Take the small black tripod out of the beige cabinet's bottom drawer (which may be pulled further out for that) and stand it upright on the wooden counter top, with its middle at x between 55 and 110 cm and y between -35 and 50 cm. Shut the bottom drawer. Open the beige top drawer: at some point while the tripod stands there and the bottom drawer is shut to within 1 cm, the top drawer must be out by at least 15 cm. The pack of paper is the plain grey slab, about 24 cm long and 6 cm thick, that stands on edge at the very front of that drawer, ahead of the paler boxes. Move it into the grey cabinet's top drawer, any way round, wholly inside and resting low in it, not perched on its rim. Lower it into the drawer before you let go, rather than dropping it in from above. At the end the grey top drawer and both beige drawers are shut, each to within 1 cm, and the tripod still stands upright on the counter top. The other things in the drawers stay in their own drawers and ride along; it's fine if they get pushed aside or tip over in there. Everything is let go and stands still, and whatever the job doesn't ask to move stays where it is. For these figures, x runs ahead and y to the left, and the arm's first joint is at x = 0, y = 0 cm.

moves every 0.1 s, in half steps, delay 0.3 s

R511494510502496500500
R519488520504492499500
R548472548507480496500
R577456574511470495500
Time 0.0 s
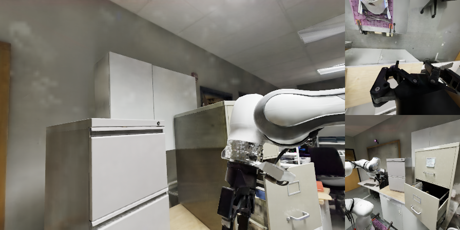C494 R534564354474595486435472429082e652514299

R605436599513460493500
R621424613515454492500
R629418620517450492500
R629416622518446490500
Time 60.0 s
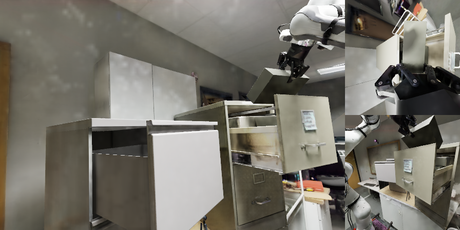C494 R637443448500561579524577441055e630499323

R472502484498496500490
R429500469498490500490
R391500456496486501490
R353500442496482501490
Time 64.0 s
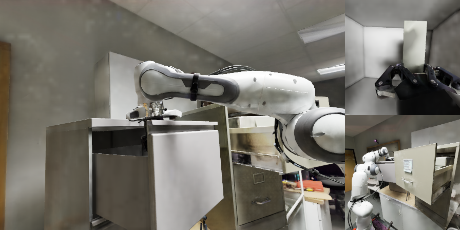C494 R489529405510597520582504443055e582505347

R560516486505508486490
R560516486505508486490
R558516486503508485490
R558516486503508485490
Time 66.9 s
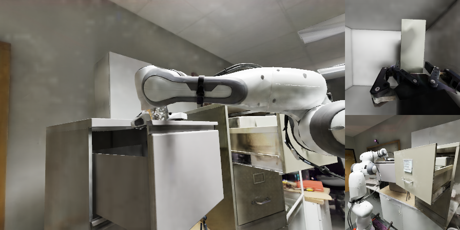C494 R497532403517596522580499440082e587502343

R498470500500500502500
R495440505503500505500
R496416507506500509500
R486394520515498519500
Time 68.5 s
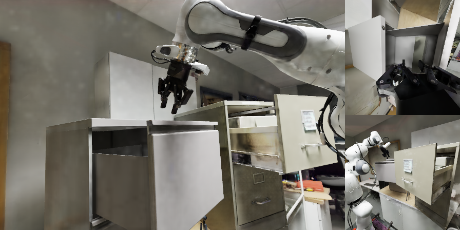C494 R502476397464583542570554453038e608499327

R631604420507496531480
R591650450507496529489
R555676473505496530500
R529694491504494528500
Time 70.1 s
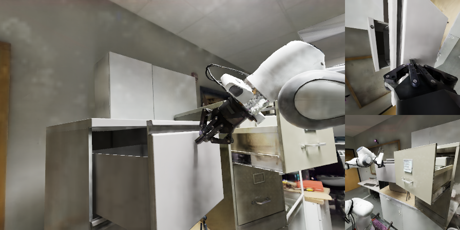C494 R520508384435556551547583468000e655519293

R419520566497500507500
R388520590500500510500
R363518608501500512500
R343518621503500512500
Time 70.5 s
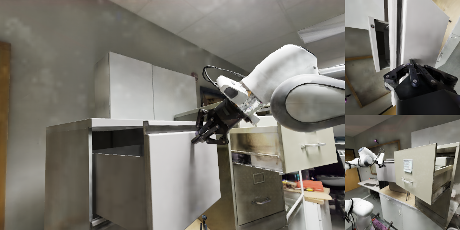C494 R516508387434555551545584469000e651515296

R335518629505500511500
R331516630504500509500
R331516630506500509500
R350516615504500509500
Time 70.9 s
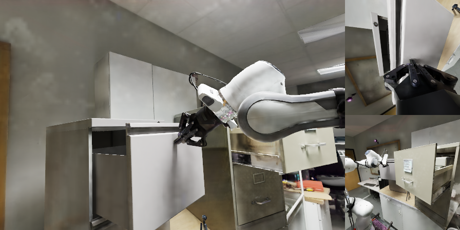C494 R499508400430549552539587472000e638506305

R367516601502502508500
R395514580499502506500
R417512565
R438508551
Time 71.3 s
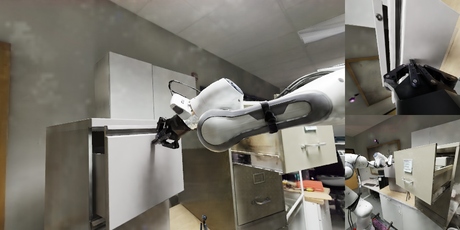C494 R478509415427543553536590476000e620499318

R450506542497504503500
R461506534497504503500
R468506528497504503500
R471506525497504503500
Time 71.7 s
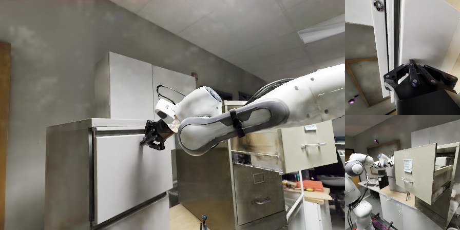C494 R468509423427542553535591477000e610497326

R475506524497504503500
R476506522495504503500
R476506522495502503500
R482506519
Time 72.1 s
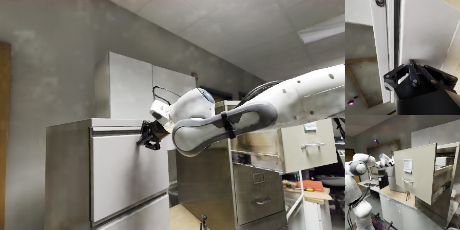C494 R464509425427542554535591477000e606497330

R487506515
R489506513
R489506513
R489506513
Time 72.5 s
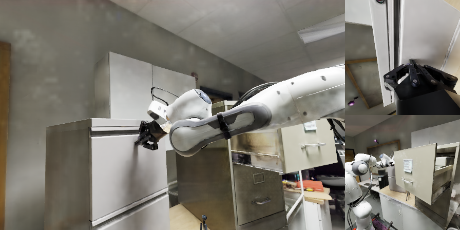C494 R462509427427542554535591477000e605497331

R489506513
R489506513
R489506513
R503504505
R518500500
R559490482
R602482464
R652478448496506499500
R690484433495508497500
R716498429492512494500
R726512429488514493500
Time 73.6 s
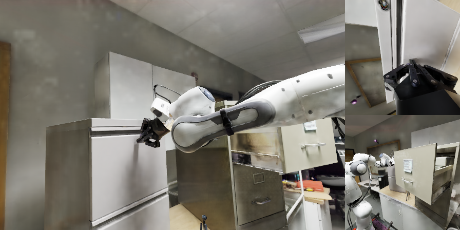C494 R468504425426540554533592477000e611498326

R727522433488516491500
R723530435486516491500
R720532438486516493500
R716532441486516493500
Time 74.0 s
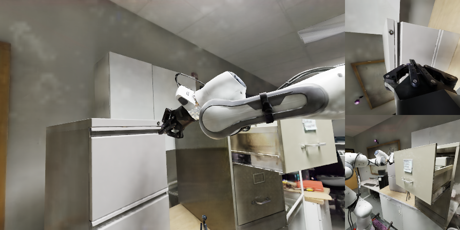C494 R495498418430541559533591474000e628501312

R715532444488516494500
R711530445488516494500
R709532447488518494500
R706532448488518493500
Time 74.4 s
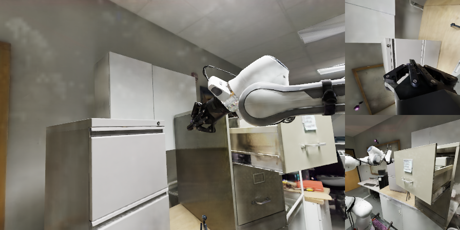C494 R524496411436546562533589468000e644512296

R704532450490518492500e568620422
R700530451490518492500e558616433
R698530452490516494500
R694530452490516494500
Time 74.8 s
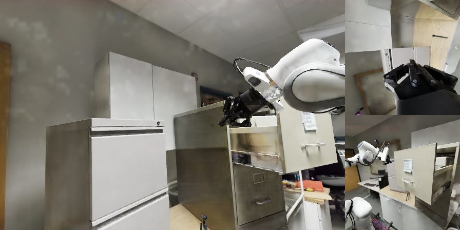C494 R553494404443549566531587462000e654526284

R695526454490516494500
R693522455490516492500
R683520474490518492500
R672518490490520494500
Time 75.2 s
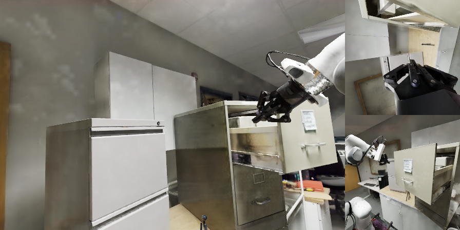C494 R581493398450552569530586458000e660539276

R645520532488522494500
R622522564488522494500
R585524581488520494500
R558524589488516494500
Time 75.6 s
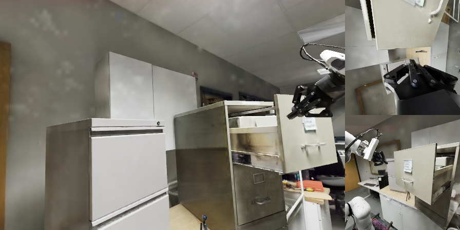C494 R608491396458553574526585454000e660546272

R525522580491512496500
R505520573493508496500
R495520557495504497500
R494518546e498474519
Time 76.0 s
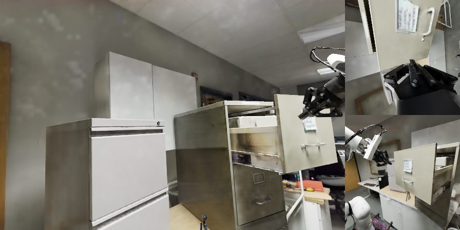C494 R618492406464555575523583450000e659542273

R495516540
R497516538
R492516543
R487516548499500502500
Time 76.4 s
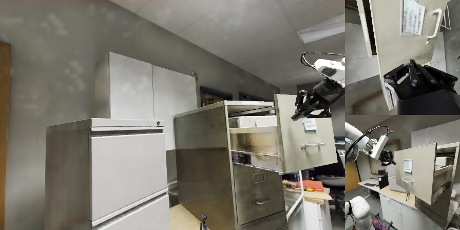C494 R617493412467556576524583449000e658537276

R474516572501500504500
R463516595505500505500
R442516639510500508500
R426516677514500509500
